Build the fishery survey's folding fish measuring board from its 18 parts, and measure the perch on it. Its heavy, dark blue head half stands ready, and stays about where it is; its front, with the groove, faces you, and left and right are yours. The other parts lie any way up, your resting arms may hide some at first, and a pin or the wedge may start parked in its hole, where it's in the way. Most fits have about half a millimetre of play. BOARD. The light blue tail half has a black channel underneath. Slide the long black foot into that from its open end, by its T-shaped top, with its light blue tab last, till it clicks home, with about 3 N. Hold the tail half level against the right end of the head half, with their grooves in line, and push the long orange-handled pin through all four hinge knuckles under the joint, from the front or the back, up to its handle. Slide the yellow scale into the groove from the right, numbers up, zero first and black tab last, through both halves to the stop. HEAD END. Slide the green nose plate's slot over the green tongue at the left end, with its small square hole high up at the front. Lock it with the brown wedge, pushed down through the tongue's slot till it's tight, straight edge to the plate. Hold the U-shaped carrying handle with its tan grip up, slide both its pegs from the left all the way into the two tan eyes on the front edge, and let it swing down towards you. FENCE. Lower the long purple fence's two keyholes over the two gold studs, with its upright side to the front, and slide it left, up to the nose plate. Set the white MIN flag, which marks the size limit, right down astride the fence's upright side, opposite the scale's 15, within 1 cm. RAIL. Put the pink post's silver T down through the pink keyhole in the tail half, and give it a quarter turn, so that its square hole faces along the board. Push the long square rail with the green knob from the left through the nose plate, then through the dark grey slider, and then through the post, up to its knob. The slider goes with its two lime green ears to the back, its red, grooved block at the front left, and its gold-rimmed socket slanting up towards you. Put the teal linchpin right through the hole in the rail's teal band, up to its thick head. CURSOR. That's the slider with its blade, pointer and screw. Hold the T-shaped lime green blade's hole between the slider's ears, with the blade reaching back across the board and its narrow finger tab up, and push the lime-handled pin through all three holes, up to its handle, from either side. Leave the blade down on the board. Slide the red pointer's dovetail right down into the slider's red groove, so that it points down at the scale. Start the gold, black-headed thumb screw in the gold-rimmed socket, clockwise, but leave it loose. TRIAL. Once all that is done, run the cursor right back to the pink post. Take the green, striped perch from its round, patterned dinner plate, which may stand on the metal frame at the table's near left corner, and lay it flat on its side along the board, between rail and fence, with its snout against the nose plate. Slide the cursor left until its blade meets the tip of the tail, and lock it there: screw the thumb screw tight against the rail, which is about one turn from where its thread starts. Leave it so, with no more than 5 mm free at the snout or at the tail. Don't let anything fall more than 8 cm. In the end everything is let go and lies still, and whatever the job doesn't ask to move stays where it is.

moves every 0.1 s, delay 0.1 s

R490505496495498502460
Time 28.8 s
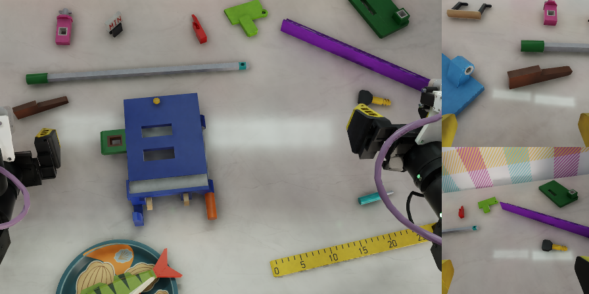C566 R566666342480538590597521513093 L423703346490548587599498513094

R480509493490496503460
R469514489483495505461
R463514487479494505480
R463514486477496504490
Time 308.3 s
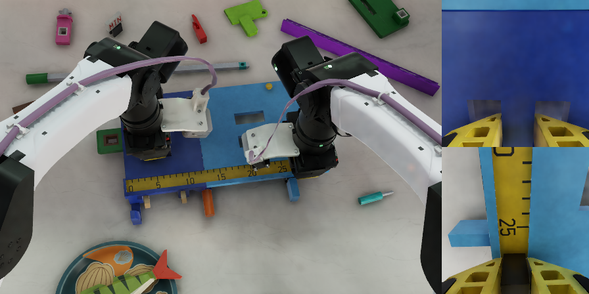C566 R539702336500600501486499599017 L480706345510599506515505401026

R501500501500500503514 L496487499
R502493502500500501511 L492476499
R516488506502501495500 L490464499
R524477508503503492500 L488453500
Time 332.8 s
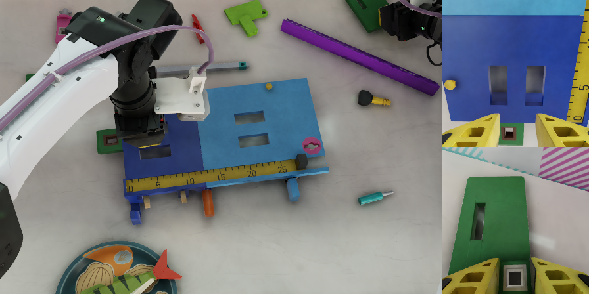C566 R588707417468564570592502540022 L479691344511599505515503401027

R504446486505499499490
R505440489508499498490
R505443499511499498490
R504447506513498498490
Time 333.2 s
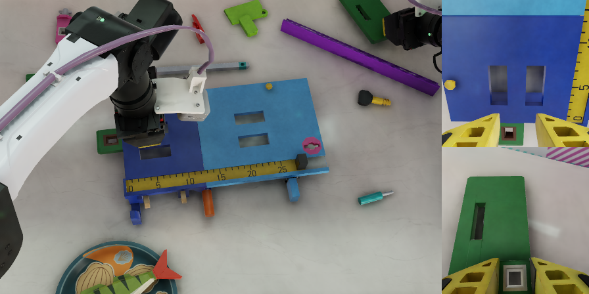C566 R588704409468569566592506539022 L479691344511599505515503401027

R504454512513498498490
R504459512512498498490
R504460512512498498490
R504459512512498498490
R503460512512498498490
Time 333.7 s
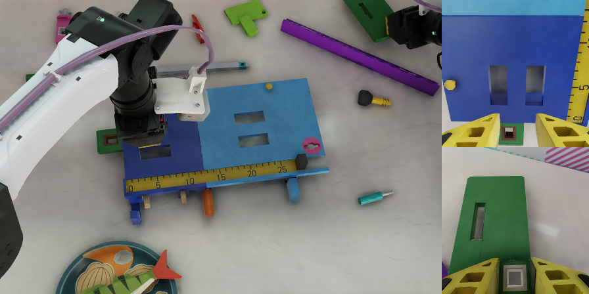C566 R588701408469568566592505539022 L479691344511599505515503401027

R502464512511498499490
R500473511509498499490
R498483510507498500490
R498493506504498501490
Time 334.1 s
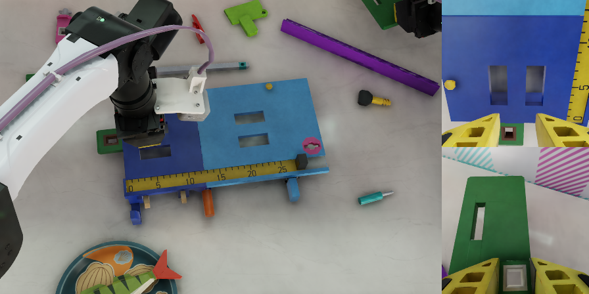C566 R589692410470564571592500539022 L479691344511599505515503401027

R498499503
R498500501
hold
R500503500
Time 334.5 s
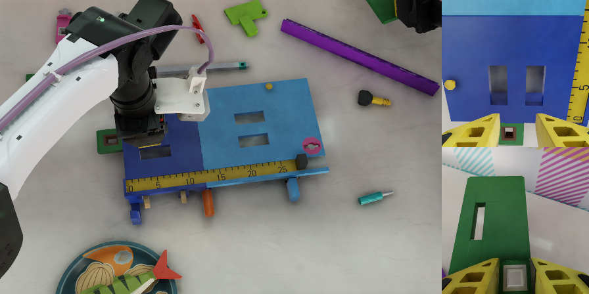C566 R589691411468561572591499541022 L479691344511599505515503401027

R500504500
R500504500
R500504500
R500504500
R500503500
R500503500
R500503500 L500497498498493498500
R500504500 L501493495496486495500
R500504499 L502489493494480493500
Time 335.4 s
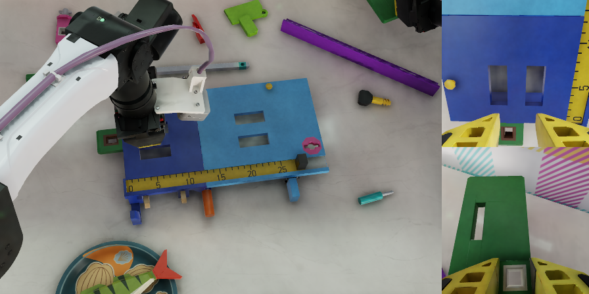C566 R589690411468561573591499541022 L479691344511599505517503402027

R500504499 L503486492493476491500
R500504499 L501483491492474491500
R500504499 L500479490491473490500
R500504499 L500476488491473490500
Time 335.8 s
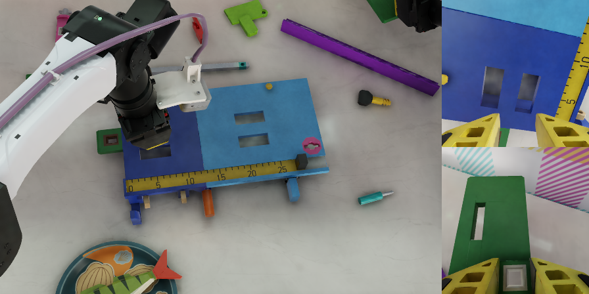C566 R589690411468561573591499541022 L480691343517599502537496407027

R500504500 L499473487491473490500
R500504499 L500470486491473490500
R500504499 L499469485490473490500
R500504500 L499471484489473491500
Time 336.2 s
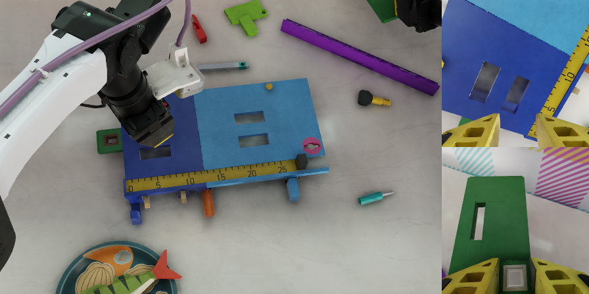C566 R589690411468561573591499541022 L481688342524597500558485420027

R500504500 L498473484488473491500
R500503500 L498473483487474491500
R500503500 L498472483487474491500
R500504499 L499472483487474491500
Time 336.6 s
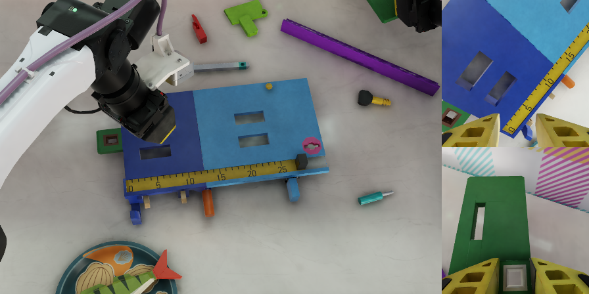C566 R589690411468561573591499541022 L481684340531595497574474439027

R500503500 L499472483486474492500
R501503500 L499472483486474492500
R500503499 L499472484485475492500
R490500492500497495490 L499472484485475492500
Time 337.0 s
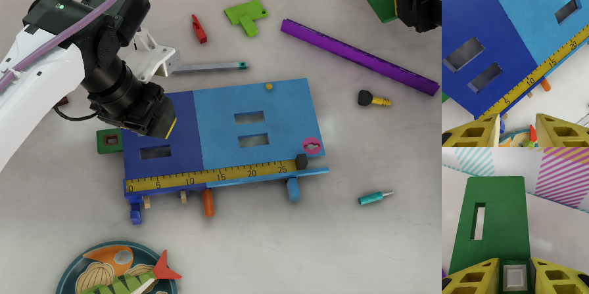C566 R589690411468561573591499541022 L482680337538592495585463462027

R480497484500493491490 L499471484485475492500
R472493473501490486490 L499471484486476492500
R466479468504487482490 L499472484486477492500
R469463476508488483490 L498475485488482493500
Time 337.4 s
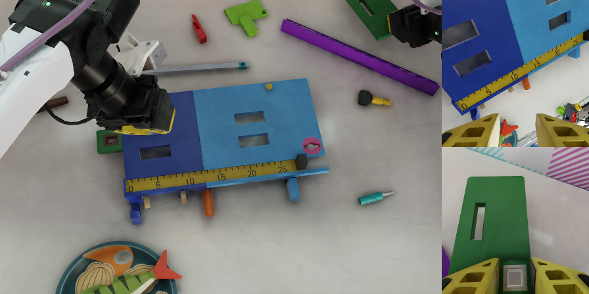C566 R586697405468566567589497545022 L483676335545589493588454487027

R470454479511487481490 L499476486488483494500
R473458476511487480490 L499476486487482494500
R479471476508490482490 L498478486488485494500
R476475474507489482490 L498475486488484494500
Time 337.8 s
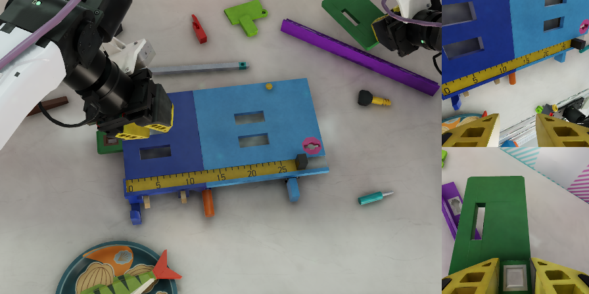C566 R576689398468567567581482556022 L484673334550586491587451507027

R473475472507488481490 L498475485487483494500
R478476475507490483490 L498476486489485494500
R475472473508488482490 L498476485487484494500
R475472471508488481490 L498475485486483494500
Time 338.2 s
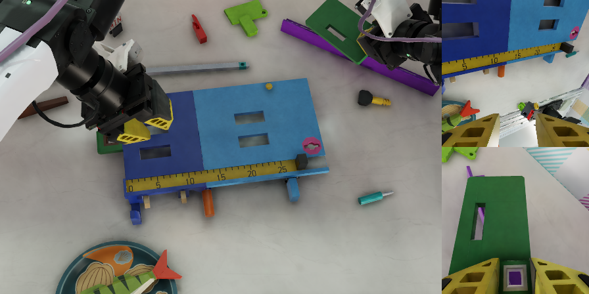C566 R569686390470569566570469565022 L484671332555583490582449525027

R480476474507490483490 L498477486488486495500
R477476472507489482490 L498477485487485495500
R476478469507488481490 L498476484486484494500
R481482470506491483490 L497477485487486495500
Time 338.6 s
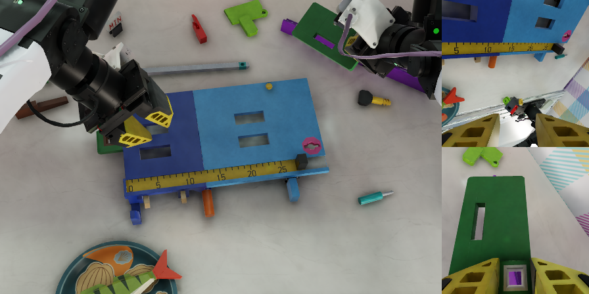C566 R561681384471569566556456570022 L485668331559580489576450541027

R479481468506490483490 L497476486486485494500
R478480466507489482490 L498475486485484494500
R483484470506491484490 L498477486487487495500
R481483468506490483490 L499476485486486494500
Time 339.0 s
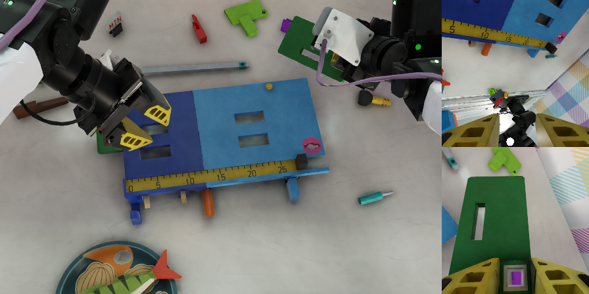C566 R553677376473569567540445573022 L485665330563577488567454558027

R480482467506490481490 L499475484485485494500
R485487469505492483490 L498477485486487495500
R483486466505491482490 L498476486486487494500
R483487463506490481490 L498476486484486494500
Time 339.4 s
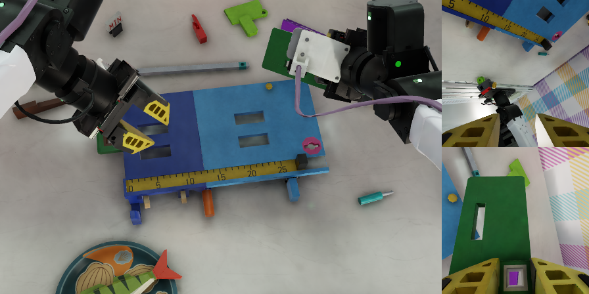C566 R544673368473568569523435573022 L485662328567573487558460571027

R488490467505493483490 L498477486486488495500
R486488465505492482490 L498476485485487495500
R485487465506491481490 L499475484483486494500
R490490469505493483490 L498477485485488495500
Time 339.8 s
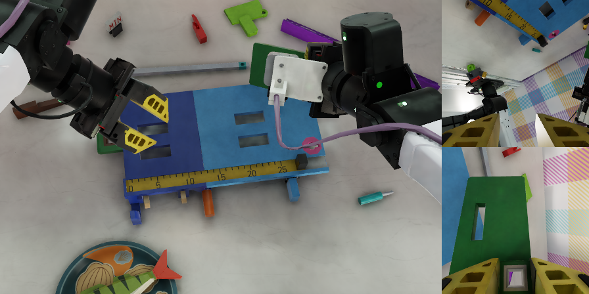C566 R537669360474567570505429570022 L486660327571569486548468582027

R488489466506492482490 L498477485485488494500
R488489465507492481490 L498477485484487494500
R492491468506494483490 L498478486486489495500
R490489466507493482490 L499479490491492495500
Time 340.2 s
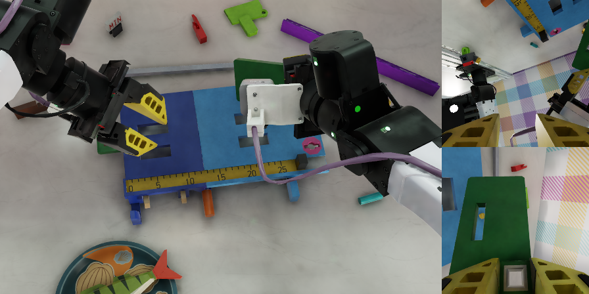C566 R528665352474565571487425565022 L486657325574566485537479591027

R491488466508493481490 L499482492495496496500
R493491469507494483490 L498484492497497497500
R492490468508493482490 L498485493499498497500
R493489468509494481490 L497485493499499497500
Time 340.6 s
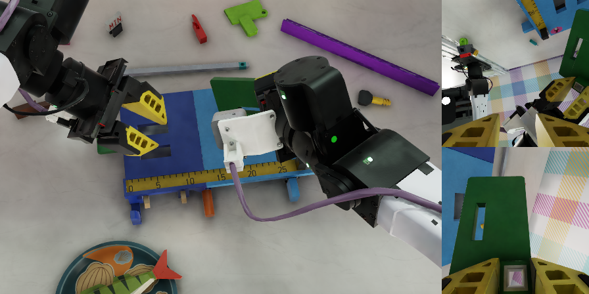C566 R520662344473563573471423556022 L486656324575564485532484593027

R496491471508495482490 L498486493500499497500
R494489469509494482490 L498490494
R494486469510494481490 L499495496
R497486473510496484490 L499500498
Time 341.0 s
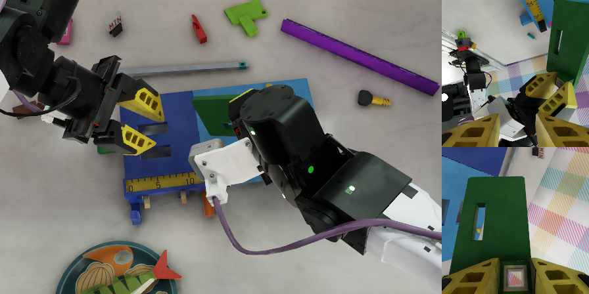C566 R512660335473562574454424547022 L486652323577562486531482593027

R494483472511495484490 L500503499
R495478473513495484490 L500503500
R496477476513496485490 L500503500
R496475478513496486490 L500503500
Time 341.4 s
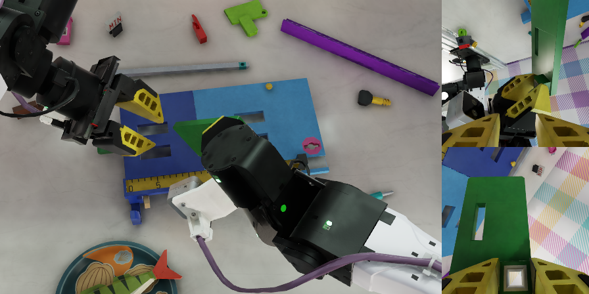C566 R505659325473560575440428535022 L486651322578561486531483594027

R500475483513498488490 L500503500
R501477485512499488490 L500502501
R502480487510499489490
R505483491509501491490
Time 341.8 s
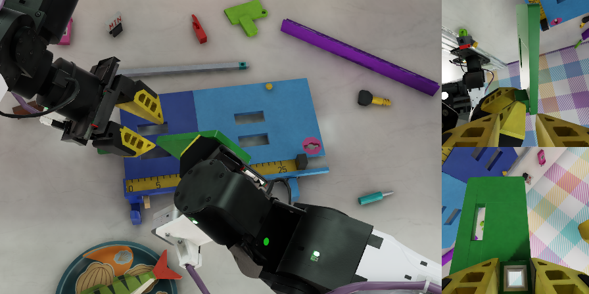C566 R499655319471556578432431524022 L486652322577562486531483594027

R506487493508502491490
R507490493507502491490
R506491493507501492490
R505492494506501492490
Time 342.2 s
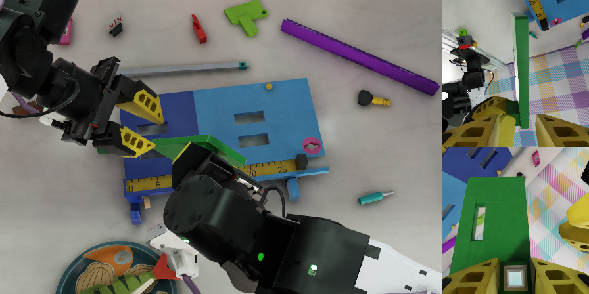C566 R498652316471553580428433519022 L486652322577562486531483594027

R505492494506502492490
R504492494507502492490
R506493496506502493490
R509494498505503493490
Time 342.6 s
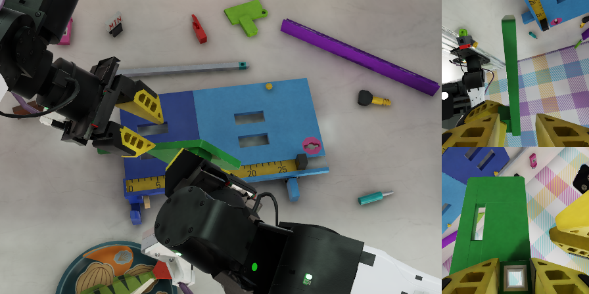C566 R496651314470552580426434515022 L486652322577562486531483594027

R510494500505504494490
R510494500504504495490
R510495500504503495490
R509495500504503495490
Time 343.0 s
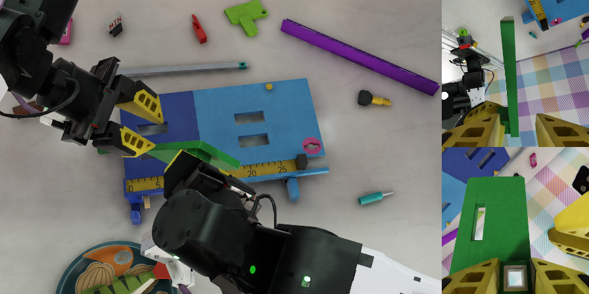C566 R496651314471552581425435515022 L486652322577562486531483594027

R509495500504503496490
R507495500503503497490
R505496500502502498490
R503497501
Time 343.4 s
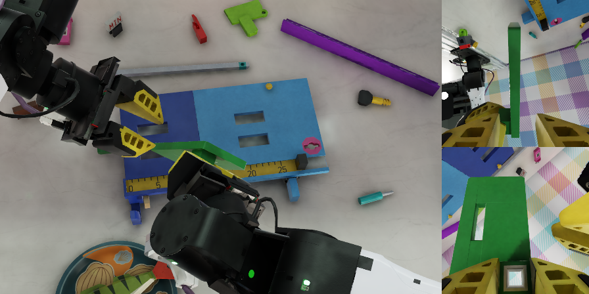C566 R497651314475550583423438514022 L486652322577562486531483594027

R502499500
hold
hold
hold
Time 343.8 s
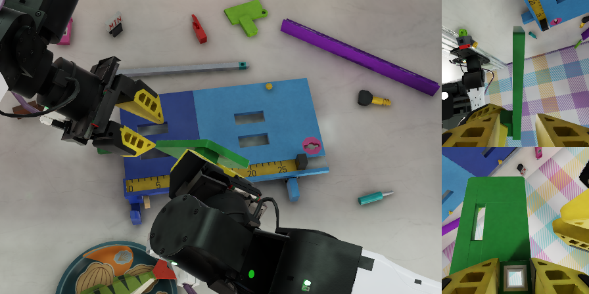C566 R498650314476550583423438515022 L486652322577562486531483594027

hold
L506505498
L512509496501501500500
L517514496
L520517496
L517511497503501499500
L515508499504501499500
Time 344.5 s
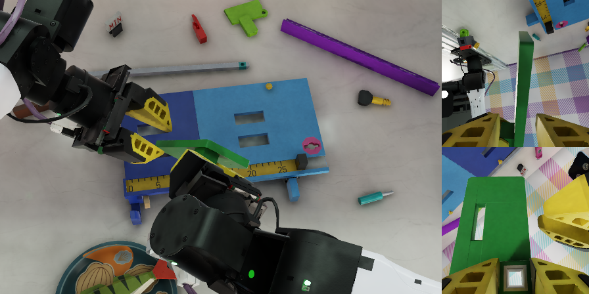C566 R498650314476550583423438515022 L489656321577561483531487594027

L513506500505500499500
L514507498505501499500
L512507497504501499500
L511504498505501499500
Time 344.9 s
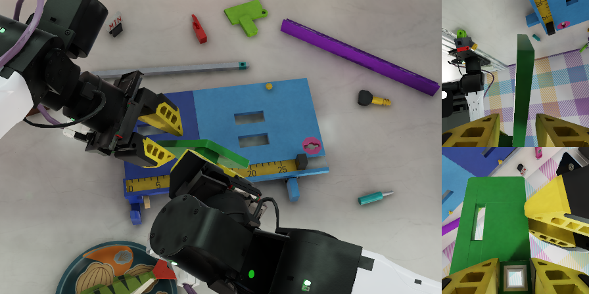C566 R498650314476550583423438515022 L492658321577561483531487594027

L510504498505500499500
L511505497504500499500
L512505496504501500500
L510501497505501499500
